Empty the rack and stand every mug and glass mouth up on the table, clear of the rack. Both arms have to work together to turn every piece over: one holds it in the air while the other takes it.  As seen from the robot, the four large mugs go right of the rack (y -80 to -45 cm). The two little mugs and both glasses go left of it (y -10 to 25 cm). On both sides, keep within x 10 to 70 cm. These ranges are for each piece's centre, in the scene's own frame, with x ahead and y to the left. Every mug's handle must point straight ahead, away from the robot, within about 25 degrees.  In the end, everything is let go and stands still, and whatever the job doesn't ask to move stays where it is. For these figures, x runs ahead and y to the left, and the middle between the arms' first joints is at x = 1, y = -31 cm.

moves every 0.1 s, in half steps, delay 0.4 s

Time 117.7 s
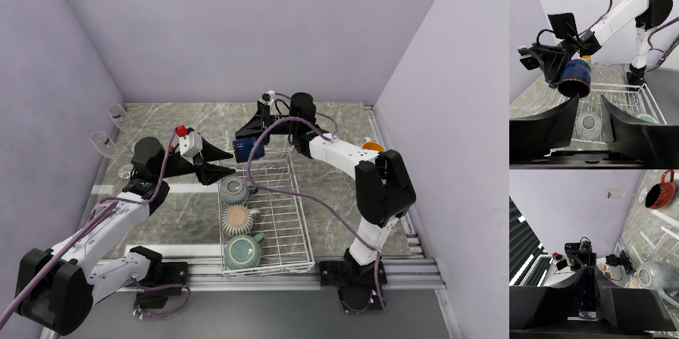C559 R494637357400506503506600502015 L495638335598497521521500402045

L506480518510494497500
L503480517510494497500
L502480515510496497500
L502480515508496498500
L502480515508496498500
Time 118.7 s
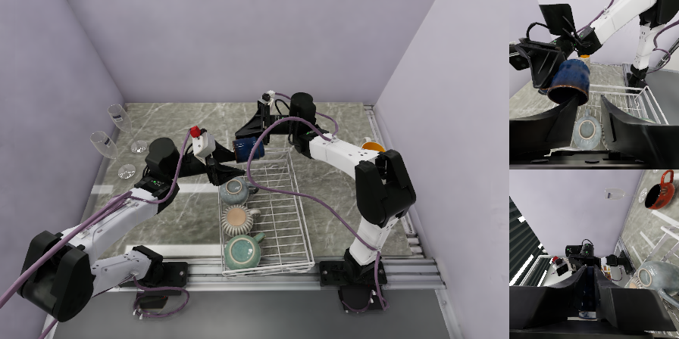C559 R494637357400506503506600502015 L499639337597496522522499402032

R500498496504498500490 L500500500497500499491
hold
hold
R502498499507500500490
hold
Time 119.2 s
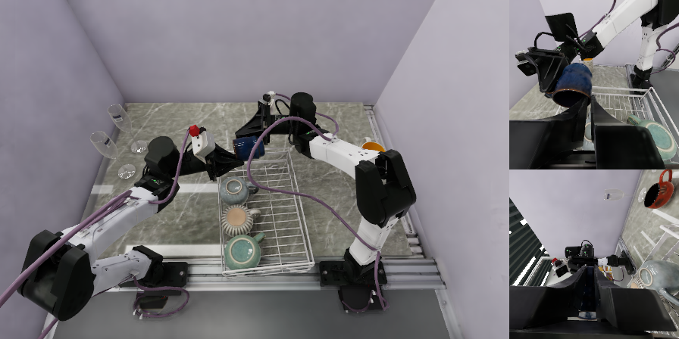C559 R494637358400506504506600499015 L499638338597495523523504403009

R502498499505500501529
R501498497504500500529
R501498497503500501526
L499502498500500500493
L499496498504500500493
L499496498504502500493
L499496498
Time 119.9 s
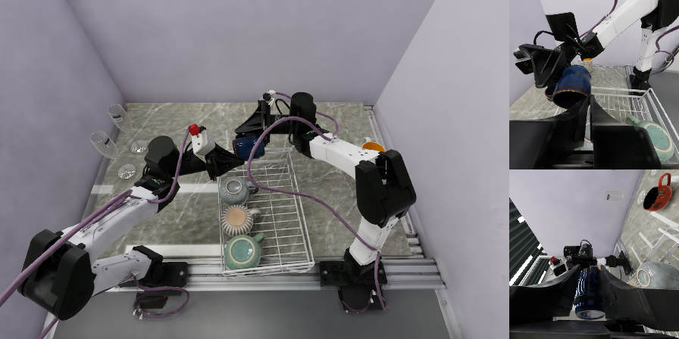C559 R494637358400506504506600504042 L500638338597496523523500403008

R511498510 L485498486
R522498522 L470500473
R545496550497500499500 L437512467505494504493
R568494574501502497500 L408524466503486510493
R591500584514512492500 L401550500499472522493
R601522578520520483500 L408574533494464534493
R602544559524524474500 L418598557490460545493
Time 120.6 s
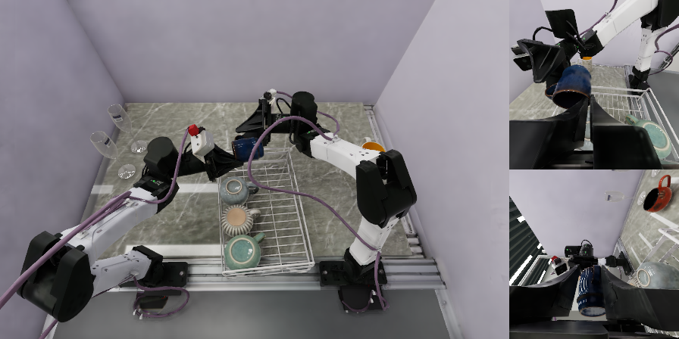C559 R496636359400505505505600504042 L497638336597495524525502403008

R602538540531526470500 L418614569483456554493
R604520523541526467500 L409606567488458563493
R608510514548526463500 L403598559489462569493
R609516508547526458500 L394598541489470576493
R611530504543526454500 L390598525485478578493
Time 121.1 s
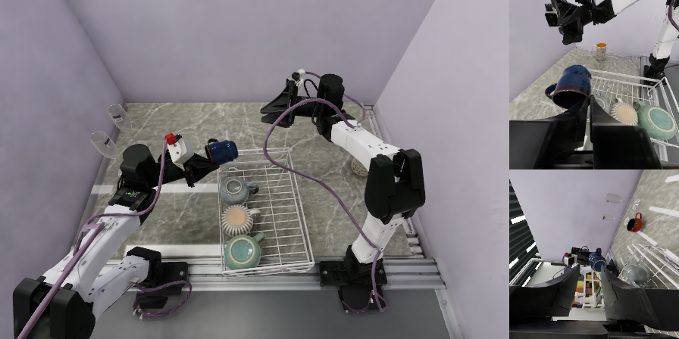C559 R516633374403509521513597519042 L480648341589511545545504411008

R611542495536524451500 L386596504481488583494
R612548486533522449500 L385590489477496583494
R610550470529518443500 L388580471472506583493
R611554460527514443500 L388572459469514581494
R606558447522510439500 L390560446463522579494
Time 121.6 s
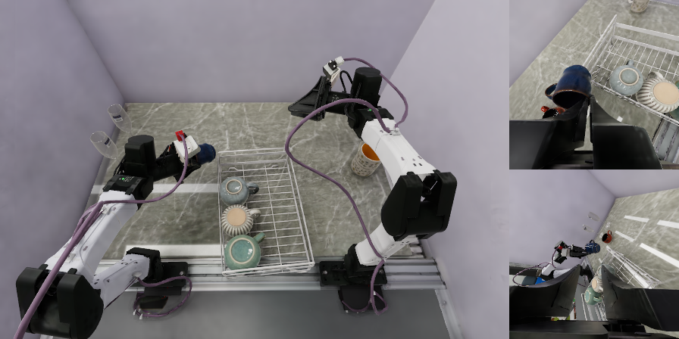C559 R537630374411518543538580546042 L462665350565549559558518421007

R605562438518508439500 L391552436459528577494
R599564428512504437500 L394542425455536573494
R596566418509500437500 L397534419450540569494
R588568409504496440500 L403526413444546563494
R580570402500492440500 L408520410438548557494
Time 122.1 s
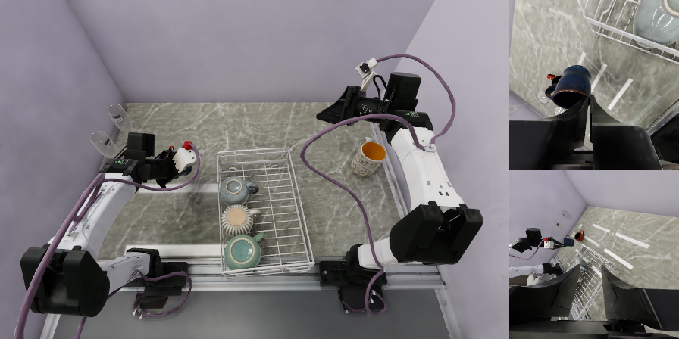C559 R557631368426531560567549556042 L444679346535582544543528414007

R564568407495490447500 L425532419445544544494
R551570412490488455500 L439544427450538534494
R535568429484488468500 L461552444465526520494
R525566444480490477500 L477558453475518512494
R513562462479492487500 L487544461481510507494
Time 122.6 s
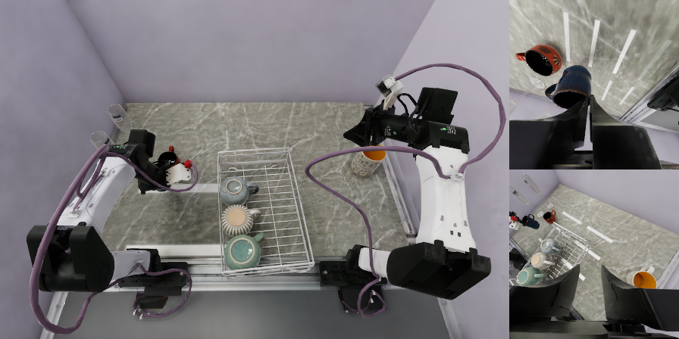C559 R575633352444546569580508559042 L427685335506599513512512401007

R505556474479494496500 L491528473486506504494
R502550483479496500500 L493514481489504502494
R501546486479498503500 L494512478489504502494
R500544488478500506500 L495512475487502501494
R500542488478500506500 L496512473487502501494
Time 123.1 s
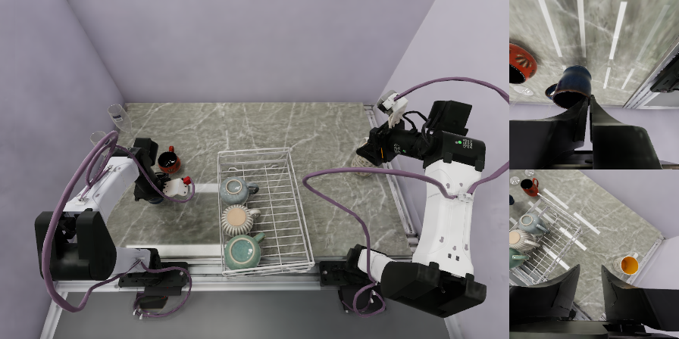C559 R579636345449553568578495562042 L424691331501600504503504400007

R499538491481500507500 L495512475487502501494
R500530496486500504500 L496510477488500500494
R499516498492500502500 L496504481491500501494
R500504500 L499502487
L501500490
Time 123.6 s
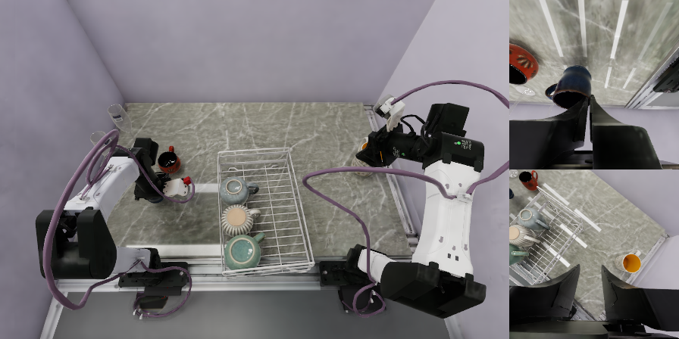C559 R579639343449557564578499563042 L423692331501600504502504400007

L501500495
R499496503
R499496503
R499496503
R499496503
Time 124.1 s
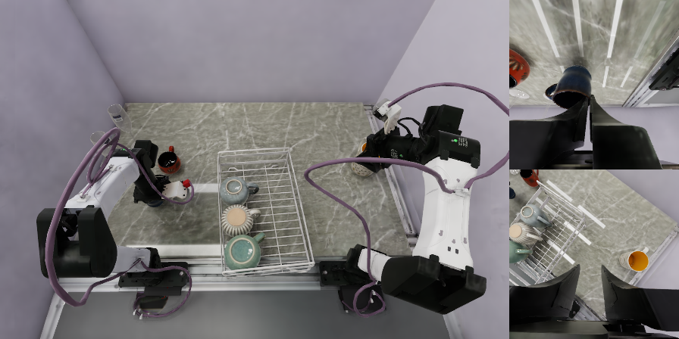C559 R579642343448559562578502563042 L423693328500600500502500400007

R499496503
R499496503
R499496503
R501496502
R501496502
R501496502
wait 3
R499496503 L498508504499504498494
L497516502498508497494
L496522505495512496494
L495526507497514495494
L493524511498512497494
L494522513500512496494
L496518514501510495494
L498516513501508495494
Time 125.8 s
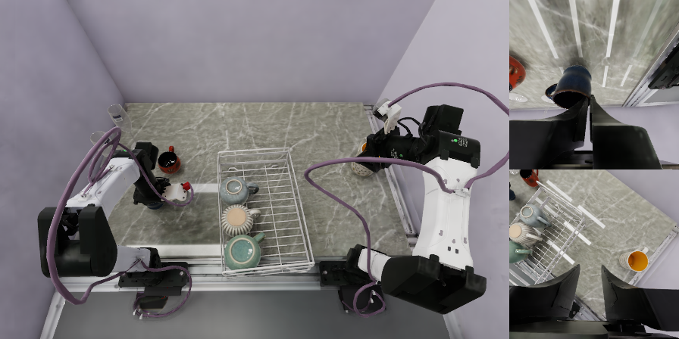C559 R579642343448559562578502563042 L422695327500600496498496400007

L500516512501506495494
L502516511502504496494
L502516511
L501516509
L502516508
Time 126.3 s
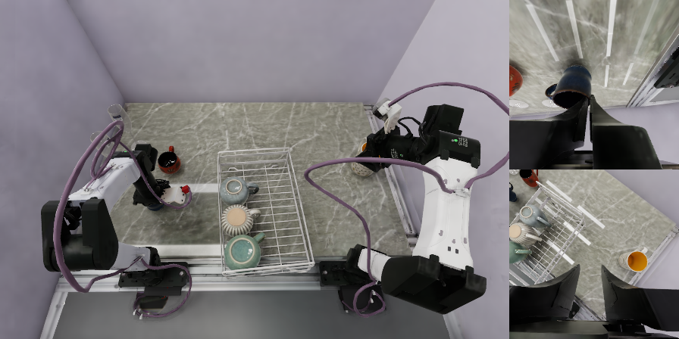C559 R579642343448559562578502563042 L421698327501600495493495400007

L501516506
L501516506
L501516506
L501516506501500495540
L501516506501500495540
L502514508501502495534
L503508505
L505504504
L504500500
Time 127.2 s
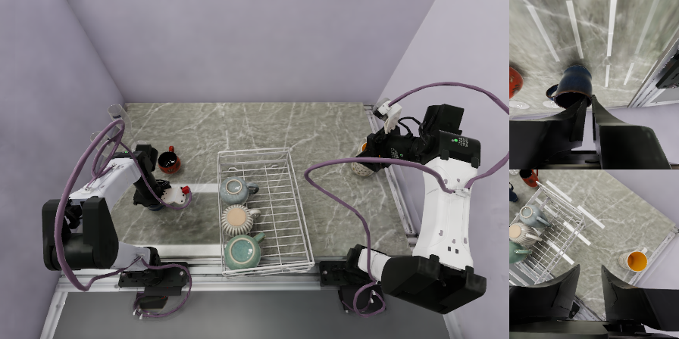C559 R579641343448559562578502563042 L421699328501600496493496400045

L503500498
L503482498
L502464499
L498420501
L497380506
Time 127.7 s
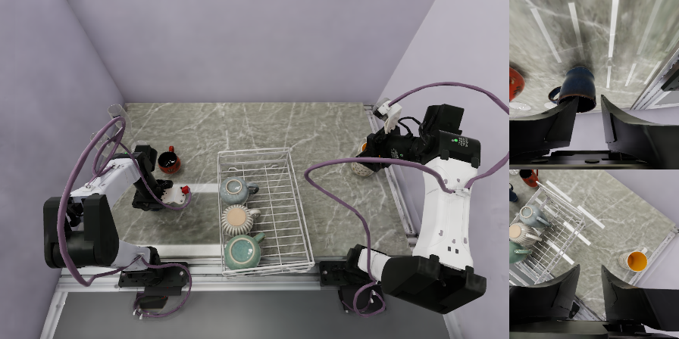C559 R579641343449559563578502563042 L421700329503600496492497400046

L517358529504494502500
L541358543504490502500
L579382556502484503500
L606410563498480501500
L627434558498474501500
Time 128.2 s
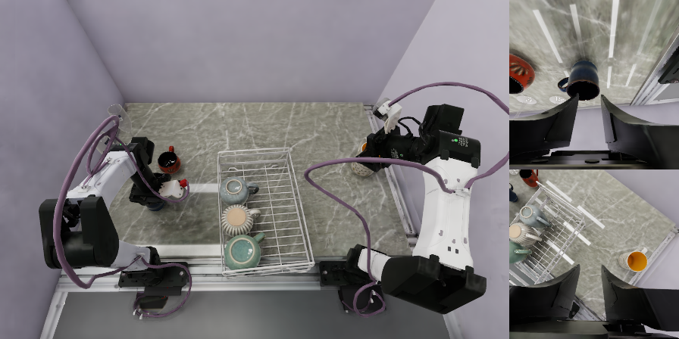C559 R579641343449559563578502563042 L421687334503600499492500400046

L636442555502468499500
L649448541505466497494
L654452530507464496494
L660464513506464494492
L663470502505464493500
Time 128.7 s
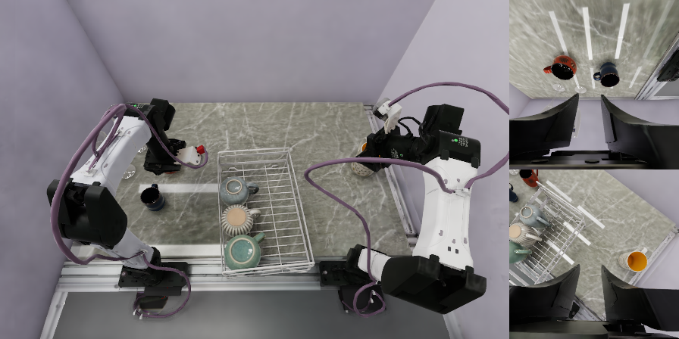C559 R579641343449559563578502563042 L442670351504600505495506400046

L666480482503464494500
L666486470502464492500
L661498450499464494500
L654506438498464497500
L614520429493468504500
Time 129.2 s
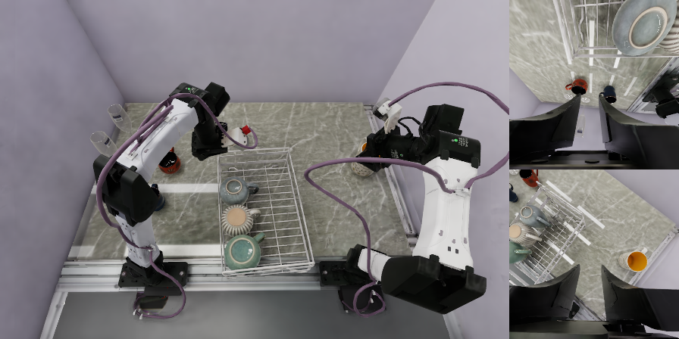C559 R579641343449559563578502563042 L480664357509599511509510401038

L579530426492470510500
L534534450493476511500
L507530477498480508500
L494520494501484506500
L497510502505490504500
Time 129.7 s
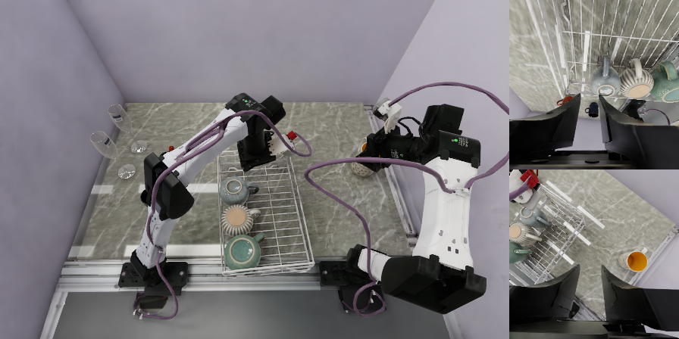C559 R579641343449559563578502563042 L507669346510599507518505402038

L503494510509492499500
L503490510509494499500
L503490510509494499500
L502490508509494499500
L502490508509496499500
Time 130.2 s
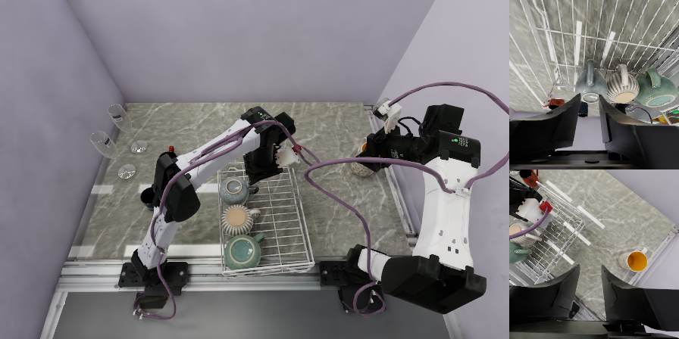C559 R579641343449559563578502563042 L507674341504600502524501403038

L502490508507496500500
L502490503
L503490501
L502494499
hold
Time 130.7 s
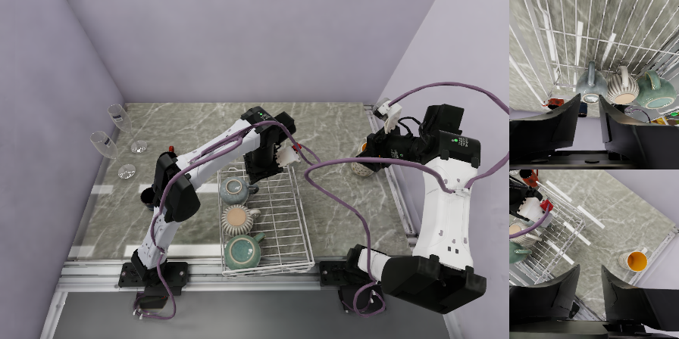C559 R579641343449559563578502563042 L507674342504600504526503404038

hold
hold
hold
hold
hold
L502510499
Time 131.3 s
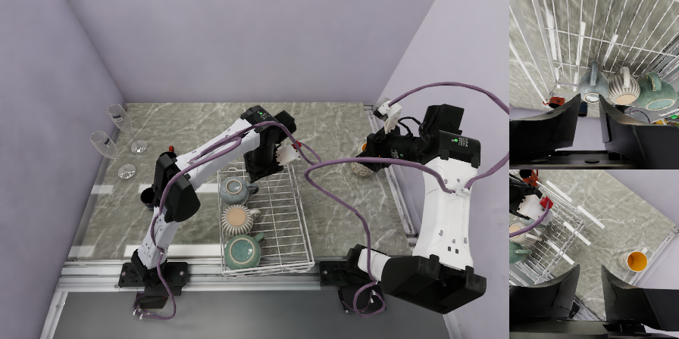C559 R579641343449559563578502563042 L507673343504600506528505404038

L503522501498500501500
L506552499497500506500
L510578497494498510500
L509600495493498511500
L508610498493500511500
L506606499494500510500
L505590501495500507500
L505572501
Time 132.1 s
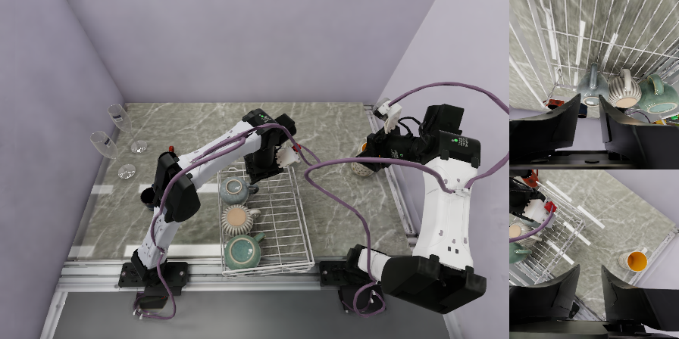C559 R579641343448559563578502563042 L508679343502600505528504404038

L504560500
L501548497496500505500
L498538497496500505500
L497532495497500506500
L497528495497500506500
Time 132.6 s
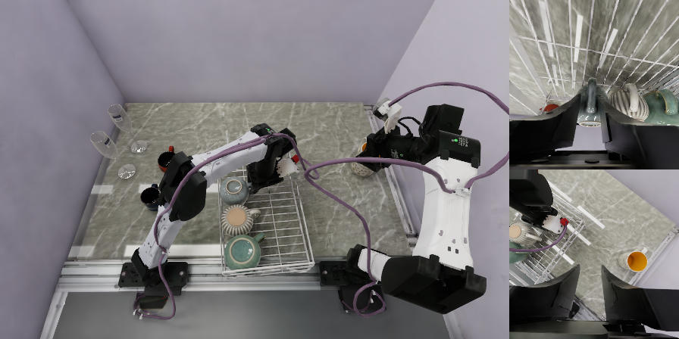C559 R579641343448559563578502563042 L508692343499600503528503404038

L494528494495500507500
L495528491495500507500
L495526491494500506500
L496516493
L498506497
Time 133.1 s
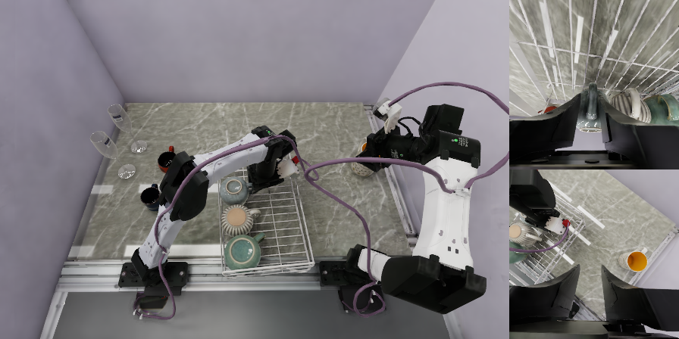C559 R579641343448559563578502563042 L509694343499600503528503404038

hold
hold
hold
L500498500500500500462
L500498500500500500462
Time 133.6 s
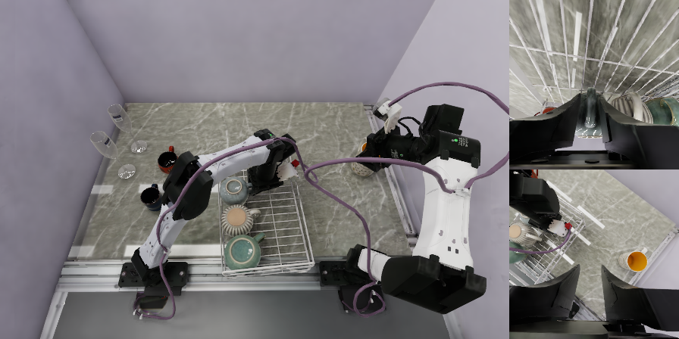C559 R579641343448559563578502563042 L508697343497600501528502404038

L500498500500500500477
L500498500500500500486
L498498501500500500486
L498498501500500500486
R492500498503492498500 L506486503503500498490
R485500497507486496500 L512474509504500495490
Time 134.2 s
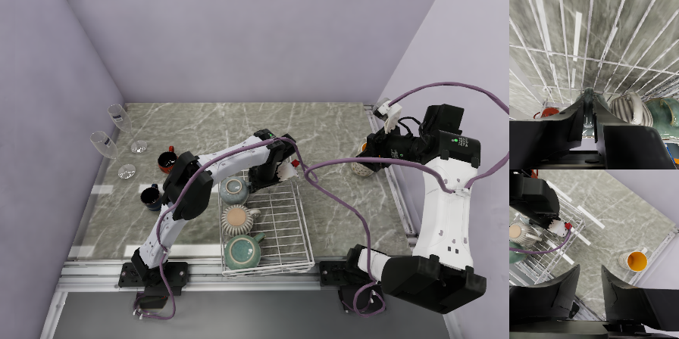C559 R579641343448559563578501563042 L508697343497600501528502404015

R465498495517468493500 L526446517508500490490
R448496494523454489500 L540420525513500486490
R427494490533438485500 L543388526509500472490
R418494483539432484500 L537372520504502463490
R413492479546428484500 L518370508491506449490
R412494473549426485500 L506368503486512436490
R411492471553426488500 L492356502487516426490
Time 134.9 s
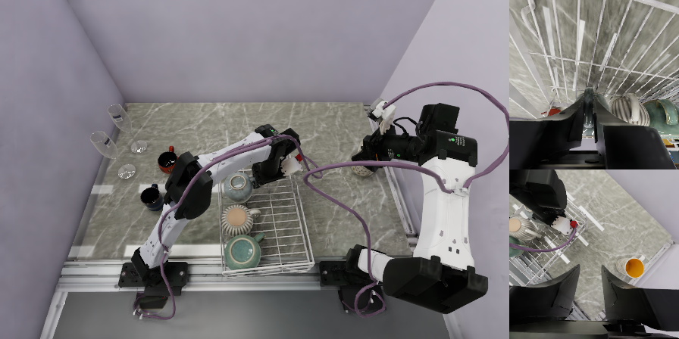C559 R575641344441556558566492575042 L515689348505600508528506404015

R413492470554426489500 L490334503493520416490
R413492465556426493500 L498320497502526408490
R412492464557428494500 L507318489509532404490
R410492457557428499505 L505324481514536406490
R410492453558428501505 L503324477519536406490
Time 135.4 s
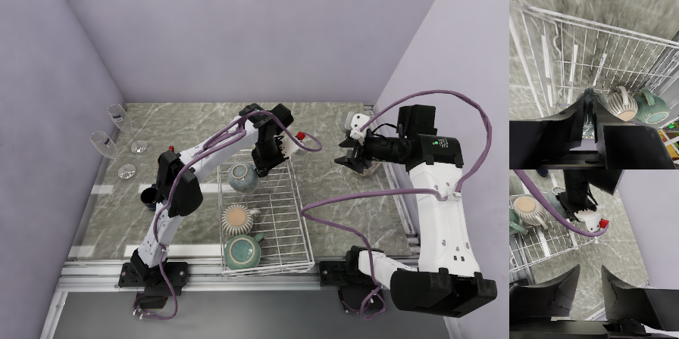C559 R560639341423548542526464589042 L515673350533594499527489404015

R410492453558432503500 L496324473526538406490
R409496451557434506500 L490320467532540407490
R417506465545448506500 L488328463536538414490
R427514478535462505500 L489336462537538421490
R446518495521480504500 L494362462533534434490
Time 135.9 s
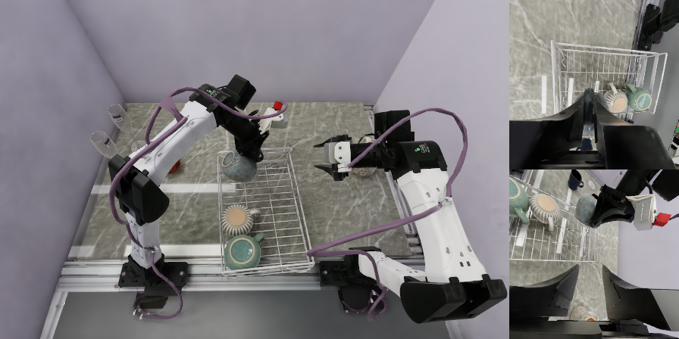C559 R544637336410540520488435575047 L511649349571570495510482402015

R460520503514490504500 L496384465528530444490
R481516507505500501500 L503410473524524458490
R492514507 L503426477520518467490
R500514504 L503432482521514472490
R501518502498504497500 L502436483520512475490
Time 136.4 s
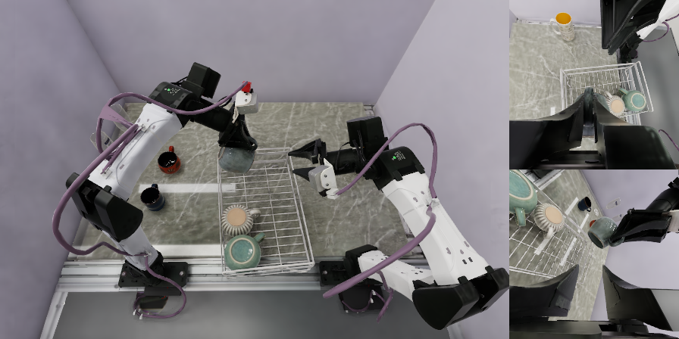C559 R530638332406534503473420554047 L507631345589544491494493400015

R502520499495504496500 L502434483518512476490
R503522498495504496500 L502434483518512476490
R502520496495504496500 L500438484517510478490
R502512496 L502452487513510483490
L502472492507508489490
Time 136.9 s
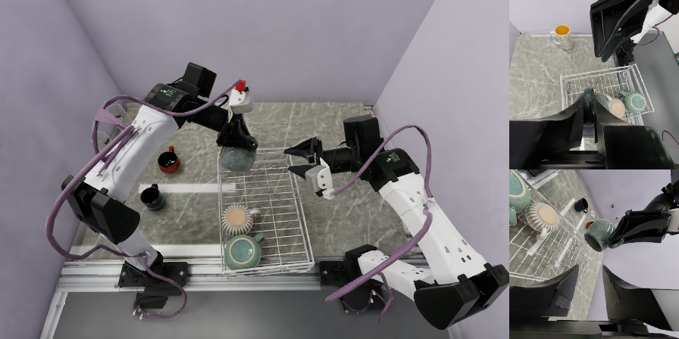C559 R529637334405532504474418552047 L507629344591540489491494401015

L504492500501504495490
L503502505
L502504508
L501506506
L500508504
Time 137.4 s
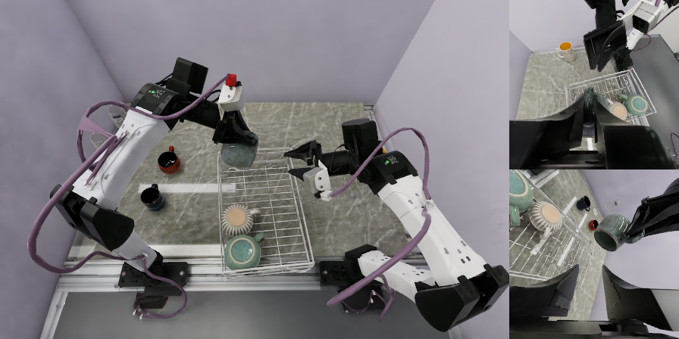C559 R529640333406534505474420554047 L507621341594531487485504401015

L500508504
L500508504
L500508504
L500506504
L500506504
L500506504
L500504504
L501502502
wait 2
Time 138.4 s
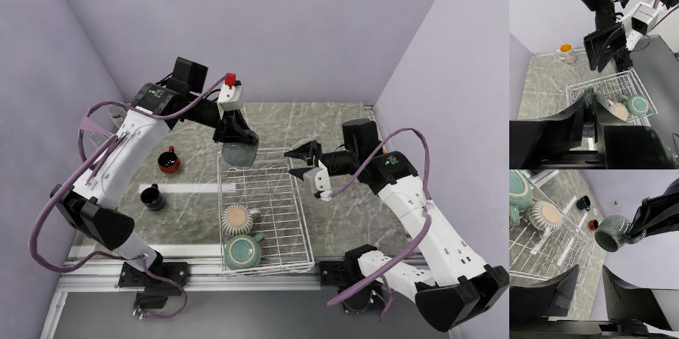C559 R529640333406534505474420554047 L507621342594531487485504401015

hold
R486486513506500506500
R473470525511502515500
R460470526511502523500
R456476523512500528500
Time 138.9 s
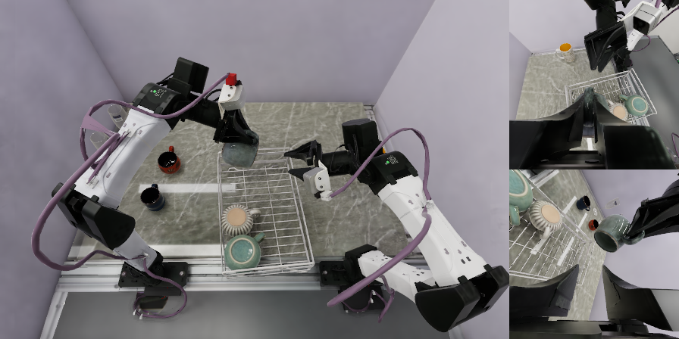C559 R529640333406534505474420554047 L507621342594531487486503401015

R459486517509500532500
R461482513511500535500
R465478507513498539500
R465472504514498540500
R468468505516496539500
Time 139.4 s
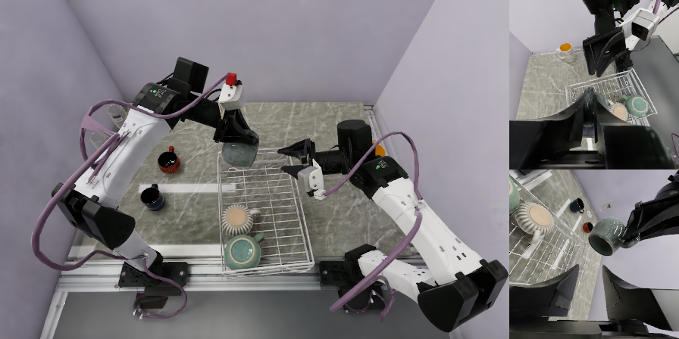C559 R523641336403525506481416552047 L507621342594531488486503401015

R470464504516498539500
R471466505515498538500
R470474508514500536500
R465496516508502530500
R462512522502506524500
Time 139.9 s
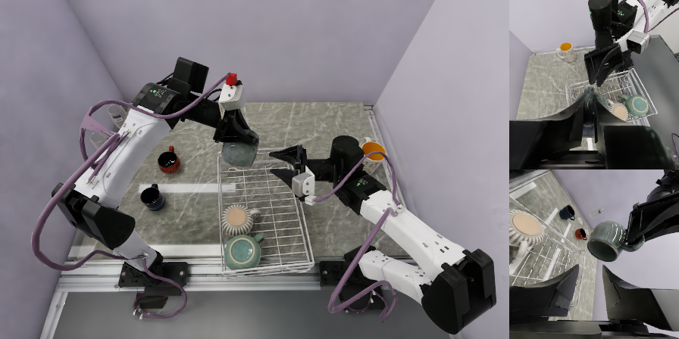C559 R517644337400507506497413549047 L507621342594532488486503401015

R446516527499506519500
R437508530498506513500
R437490530502506511500
R445474532504508511500
R455460533509508511500
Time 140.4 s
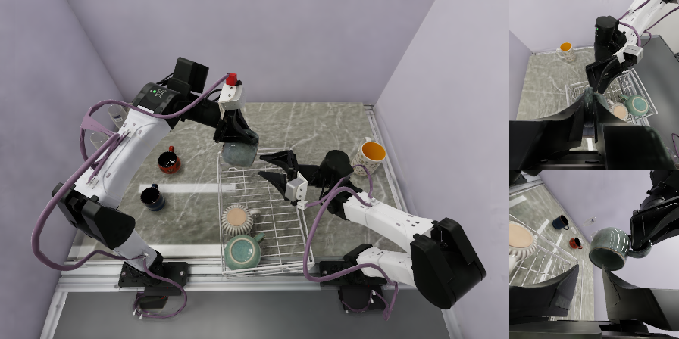C559 R507652337400494502506414551047 L507621342594532488486503401015

R463466531508508509500
R477470528505508509500
R486470524505510509500
R493470523504508507500
R494470522506508506500
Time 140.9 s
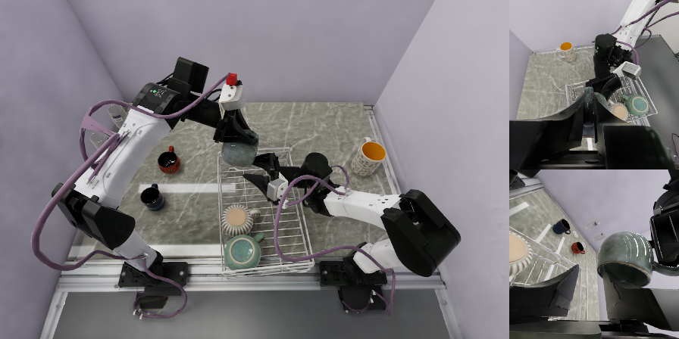C559 R498654338400493500506415552047 L507621342594532488486503401015

R493472520506508506500
R493472520504508507500
R496478516503506505460
R497486511502504503460
R500496507501502502466
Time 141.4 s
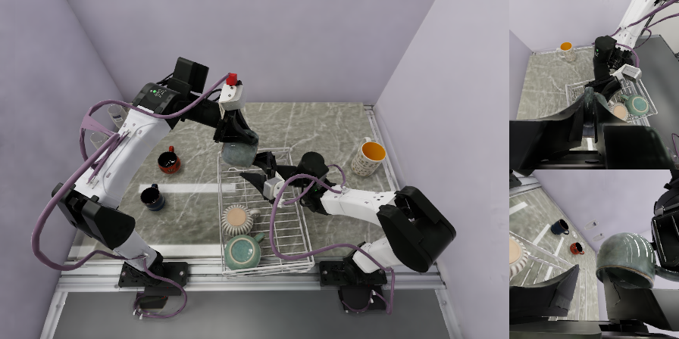C559 R497653339400492501508414551047 L507621342594532488486503401015

R499498503501500502491
R499498503501500502492
R499498503500500500492
hold
hold
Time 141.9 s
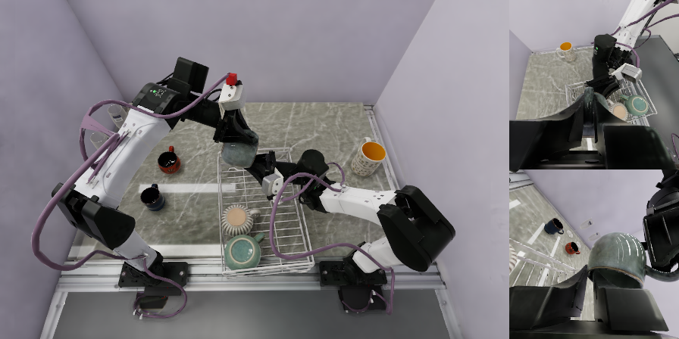C559 R497651341401490503510414550010 L507621342594532488487503401015

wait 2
L499500498500502500529
L500500500500502500529
L499500498500502500526
R502486499506500503492 L499510498
R503474498511500507492 L496518498493498504500
R503472498511500507492 L497518499491498505500
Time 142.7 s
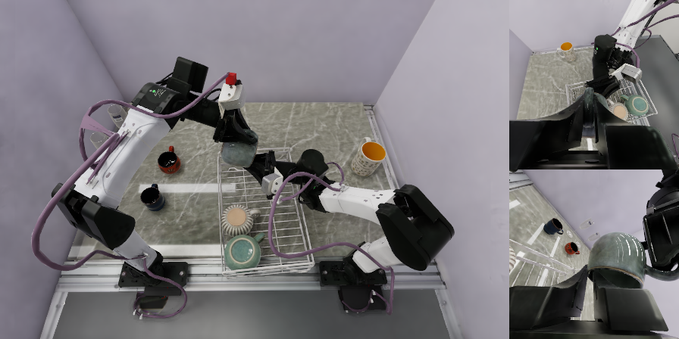C559 R496653341400492503509415552009 L507620342594531488486505401042

R503474498511500507492 L497518499491498505500
R516486495511500507492 L495510499493498504500
R530500492508500507492 L490504499493498504500
R541522515500506500492 L479490500493500504500
R553550539489512493492 L471476503495500503500
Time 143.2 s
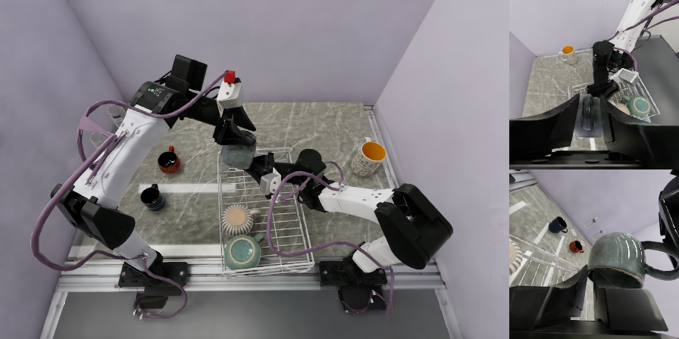C559 R496654341400493504508416553009 L507619342595530488486506401043

R542552580475520485492 L463460508
R528556611463528480492 L457460506495500503500
R522562640450536474492 L465454483495498507500
R519558647444540472492 L475448468501496513500
R529562636441542470492 L491464449498488524500
